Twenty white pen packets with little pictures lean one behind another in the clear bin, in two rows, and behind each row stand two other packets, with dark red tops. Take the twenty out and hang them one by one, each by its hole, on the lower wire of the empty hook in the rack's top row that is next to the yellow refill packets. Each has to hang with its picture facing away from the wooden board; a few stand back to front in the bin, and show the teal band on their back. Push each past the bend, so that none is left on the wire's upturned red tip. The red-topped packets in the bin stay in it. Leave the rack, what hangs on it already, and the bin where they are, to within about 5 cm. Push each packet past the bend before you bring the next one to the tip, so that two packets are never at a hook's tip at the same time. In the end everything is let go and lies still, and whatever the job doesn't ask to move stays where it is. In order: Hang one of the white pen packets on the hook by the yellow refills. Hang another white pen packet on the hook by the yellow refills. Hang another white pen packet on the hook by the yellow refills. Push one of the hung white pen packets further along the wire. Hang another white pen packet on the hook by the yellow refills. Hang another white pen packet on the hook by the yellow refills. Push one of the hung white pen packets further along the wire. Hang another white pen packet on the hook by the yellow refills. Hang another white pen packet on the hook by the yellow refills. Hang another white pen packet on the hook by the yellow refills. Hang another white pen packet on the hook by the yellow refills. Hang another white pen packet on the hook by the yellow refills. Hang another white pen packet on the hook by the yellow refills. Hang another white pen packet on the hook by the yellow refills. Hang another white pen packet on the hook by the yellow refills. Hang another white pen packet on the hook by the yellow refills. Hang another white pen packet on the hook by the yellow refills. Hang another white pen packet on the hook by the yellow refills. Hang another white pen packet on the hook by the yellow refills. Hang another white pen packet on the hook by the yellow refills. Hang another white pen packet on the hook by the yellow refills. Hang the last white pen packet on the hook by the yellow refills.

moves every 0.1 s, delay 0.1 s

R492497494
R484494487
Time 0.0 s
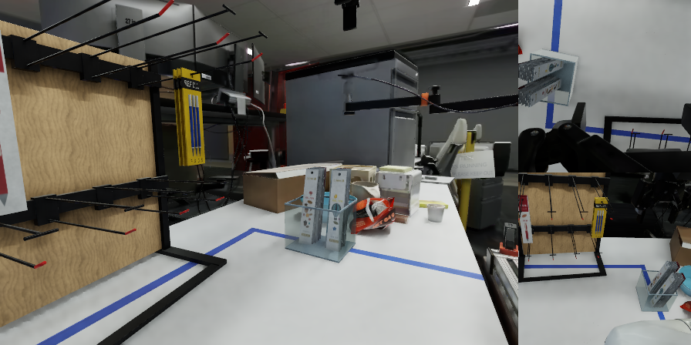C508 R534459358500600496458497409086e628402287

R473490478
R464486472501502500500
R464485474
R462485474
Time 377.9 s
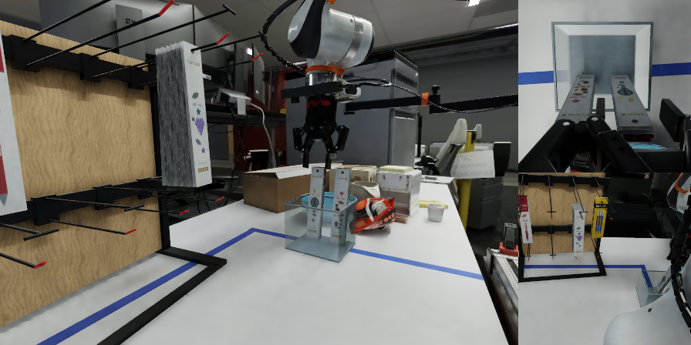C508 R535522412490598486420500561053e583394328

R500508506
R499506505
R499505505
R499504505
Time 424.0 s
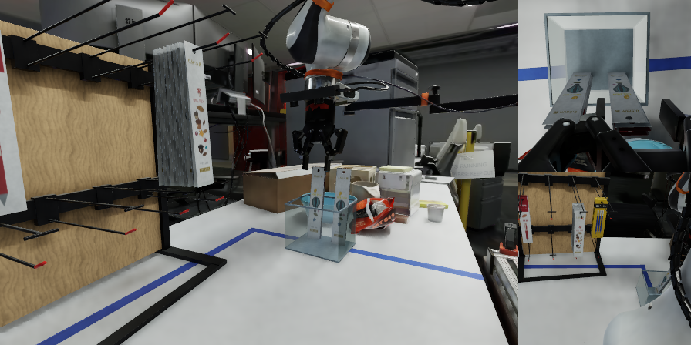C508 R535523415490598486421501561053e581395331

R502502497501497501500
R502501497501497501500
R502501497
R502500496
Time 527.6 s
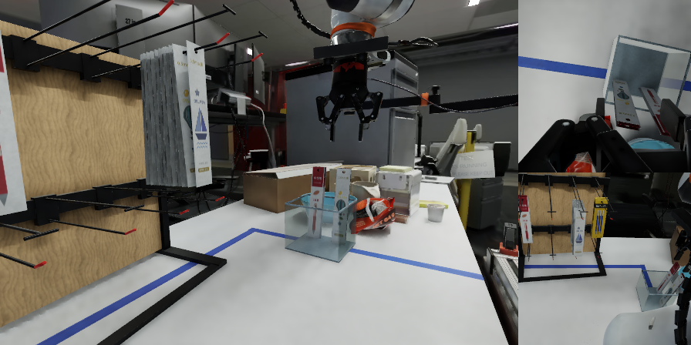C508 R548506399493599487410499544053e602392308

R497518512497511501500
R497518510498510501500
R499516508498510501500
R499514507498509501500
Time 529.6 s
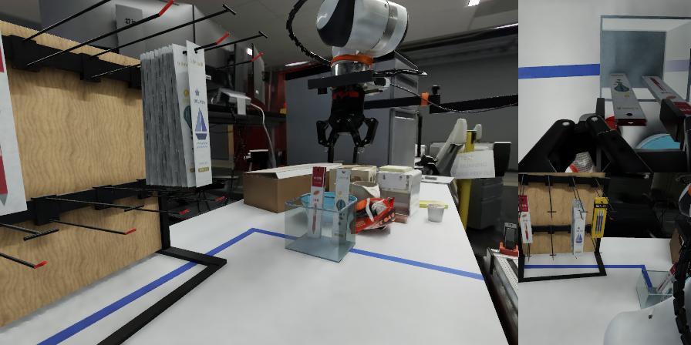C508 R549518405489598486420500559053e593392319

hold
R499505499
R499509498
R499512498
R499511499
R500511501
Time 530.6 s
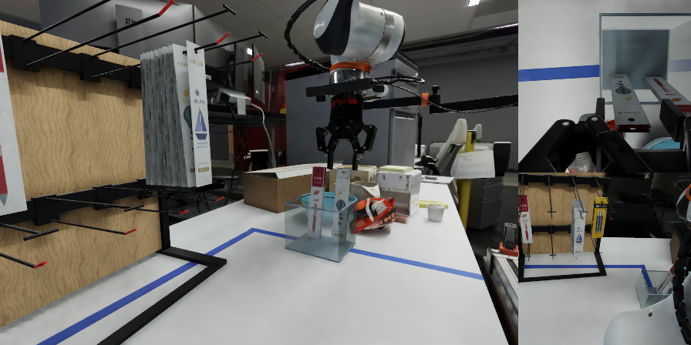C508 R548523406490598485421501561053e591392322

R502506502
R502504501
R502502501
R501501501
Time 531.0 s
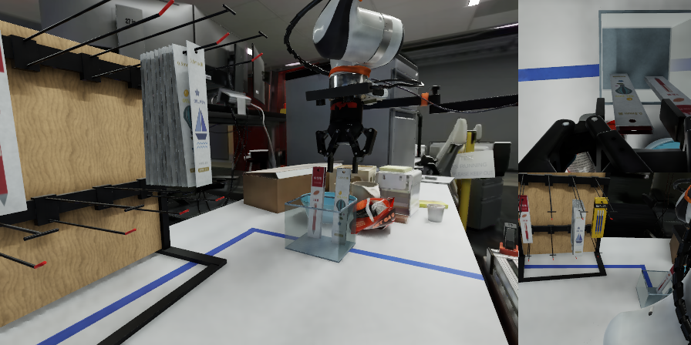C508 R549524406490598485421501561053e590392323

hold
hold
R502501499
R502502498
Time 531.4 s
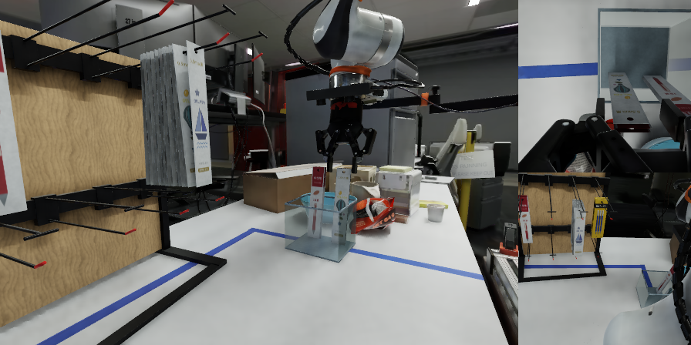C508 R548524406490598486420500559053e590392323

R502502498
R501501498
hold
hold
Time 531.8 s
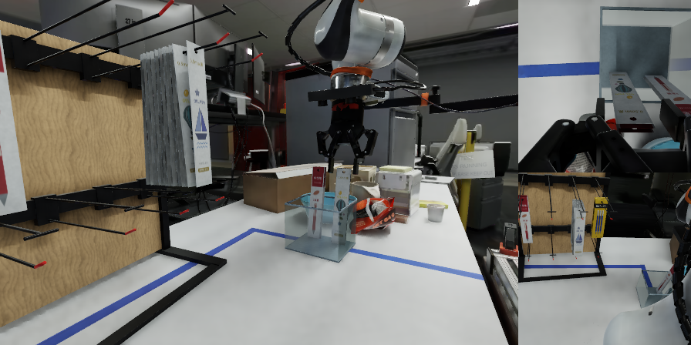C508 R549524406490598486419500559053e590392323

hold
hold
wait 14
R500500500500500500460
R500500500500500500460
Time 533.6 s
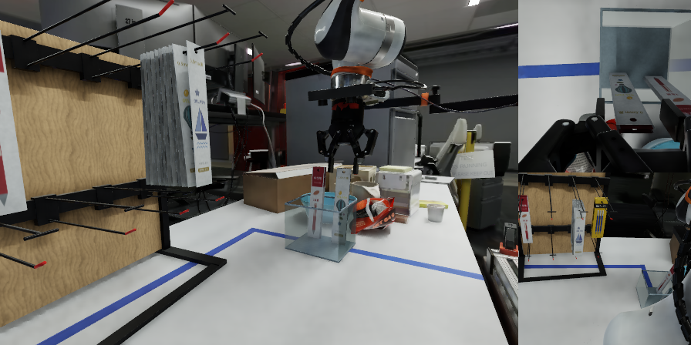C508 R549524406489598486419500559052e591392322

R500500500500500500460
R500500500500500500460
R500500500500500500467
R500500500500500500467
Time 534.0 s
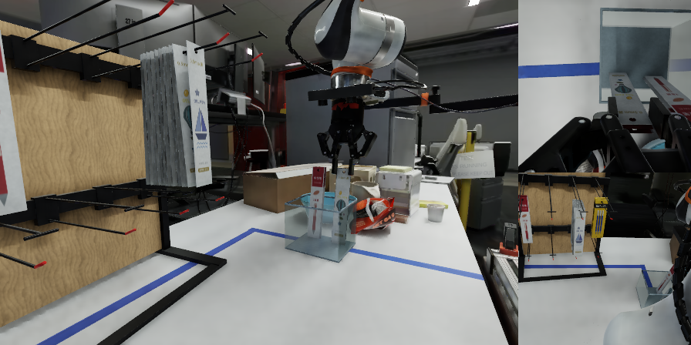C508 R549524406489598486419500559033e591392322

R500500500500500500467
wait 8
R500494499
R500488499
R500474498
R500462497
R502445497
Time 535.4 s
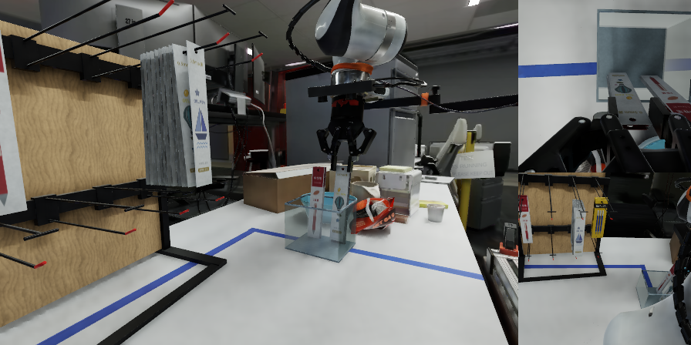C508 R548521406488598487419498559033e592392320

R504432499
R505425499499498497490
R505424498500497497490
R504435492500490495490
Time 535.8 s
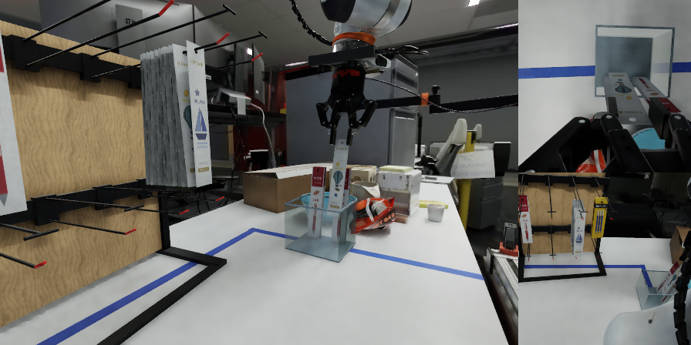C508 R547501405486598487418496558033e600391312

R503446486501483494490
R500459478502477494490
R498467473502474494490
R497474468503473494490
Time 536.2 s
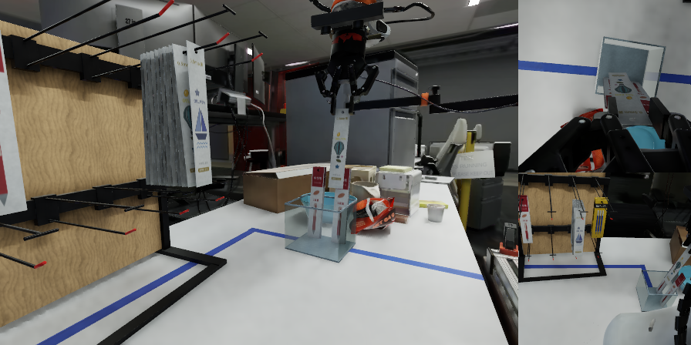C508 R546487399489598486409496542033e606392304

R497478465503472494490
R497482463503472495490
R497486461503472495490
R497487460504472496490
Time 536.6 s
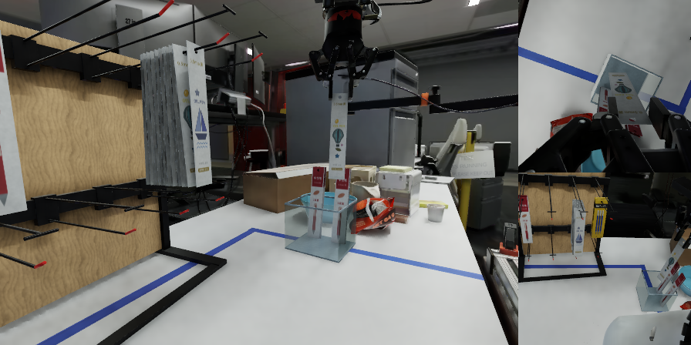C508 R541481389494599487401496516033e611393299

R496488461504472496490
R495488461504472496490
R493489462505472496490
R491490464505472497490
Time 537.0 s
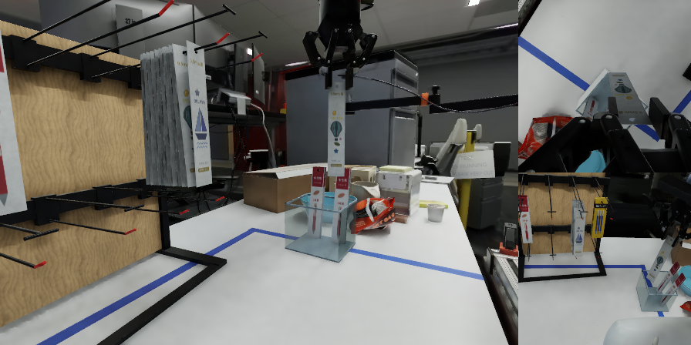C508 R537478378497599488400496492033e616395295

R490490465505473497490
R489490466505473497490
R488491467505473497490
R487491468505472497490
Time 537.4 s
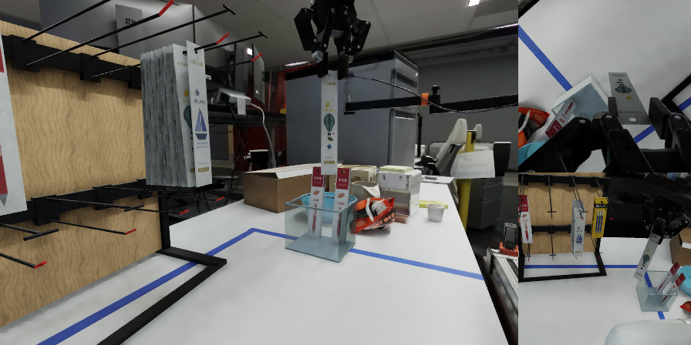C508 R530475365499600492408495462033e622398293

R486492469505472497490
R484492470505472497490
R483492470505473498490
R482492471505473498490
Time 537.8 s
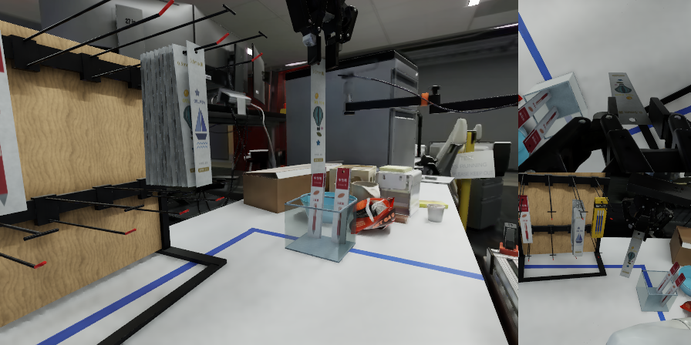C508 R524474356499600495419496441033e625399294

R481492471504473498490
R480493471504473499490
R478493471504473500490
R474493469503479500490
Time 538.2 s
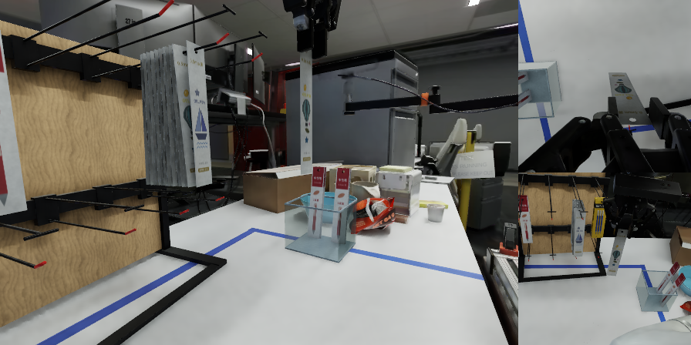C508 R517472344500600497441498419033e627399297

R472494469503485500490
R471494471502490500490
R477495482502493499490
R475496490502496499490
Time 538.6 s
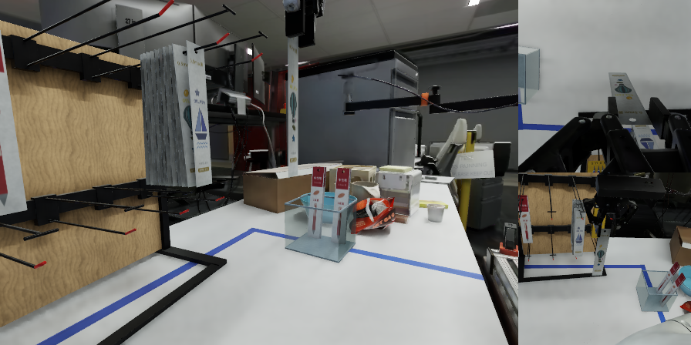C508 R512472334499600499452499412033e627399298

R473497496
R472498497
R473499497
R475499497
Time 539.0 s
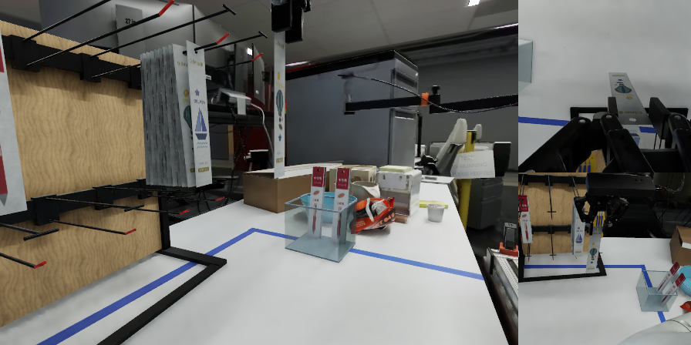C508 R507472332498600500455499411033e624398299

R477498498
R478498498
R479497498
R479498498
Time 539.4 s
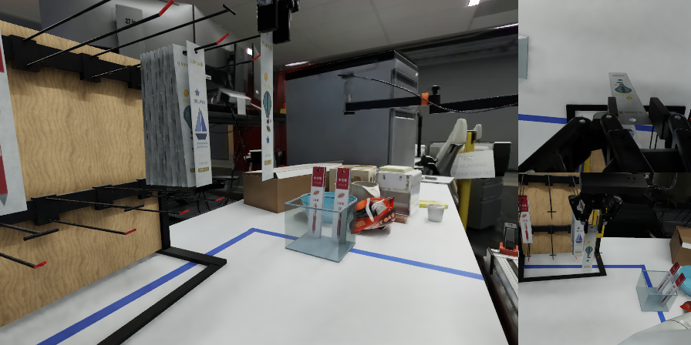C508 R504472331499600500455499411033e621396300

R481498498
R484498499
R487498500
R488497500
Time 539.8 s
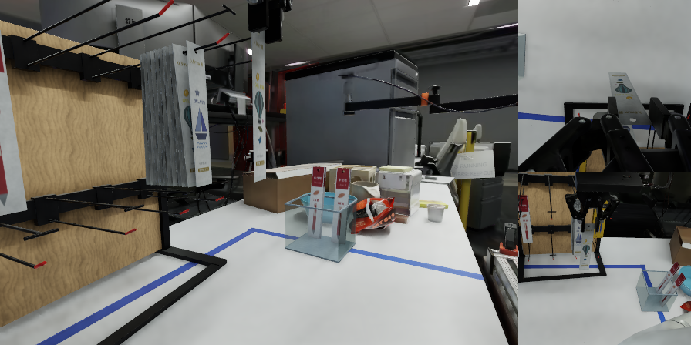C508 R502472330499600500455499411033e618395301

R489497500
R490498501
R494499501
R497500502
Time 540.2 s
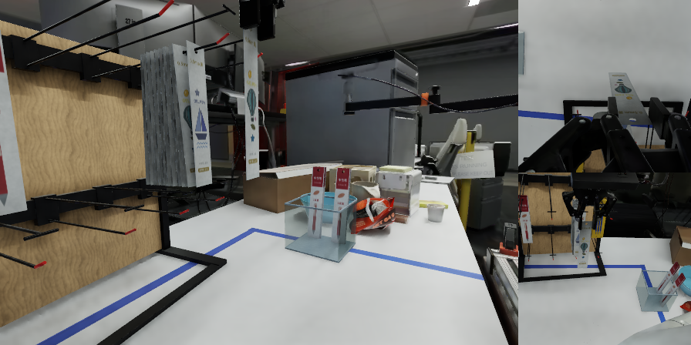C508 R499471330499600500454500411033e616395301

R500500503
R502500503
R504499502
R504499501
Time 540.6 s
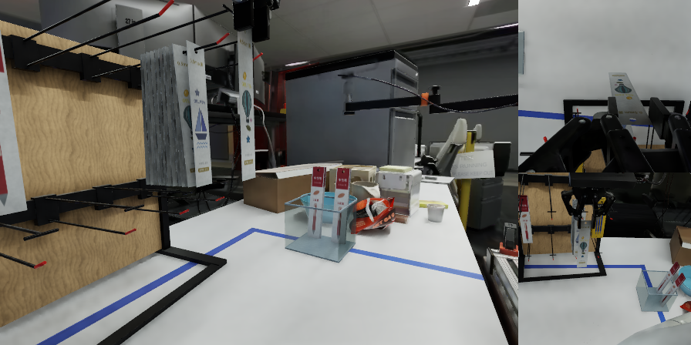C508 R498472331500600500453500412033e615394301

R504499500
R504499499
R504499499
R504499500
R504499500
R504500500
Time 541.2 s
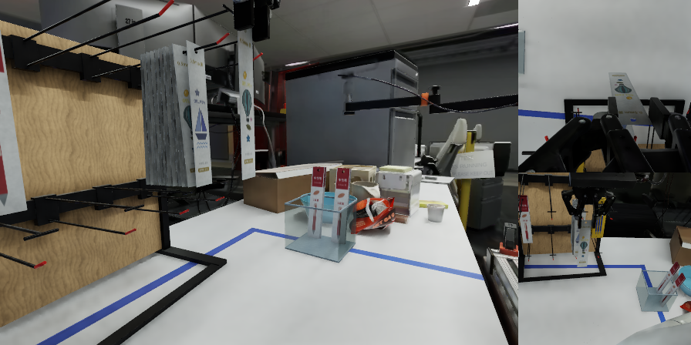C508 R498471331500600500453500412033e615394301

R503501500
R502502500
R501502500
R501502500
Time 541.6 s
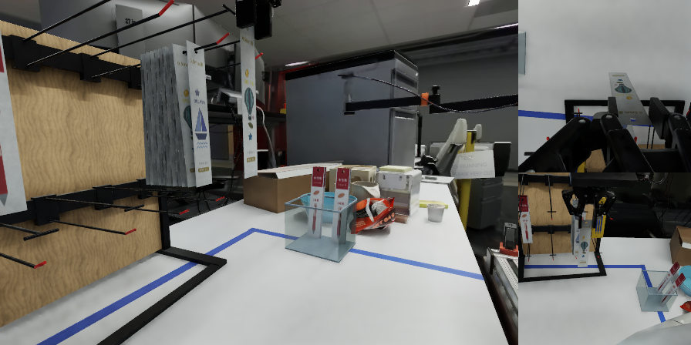C508 R499471330500600500453500412033e615394301

R501502500
hold
hold
hold
hold
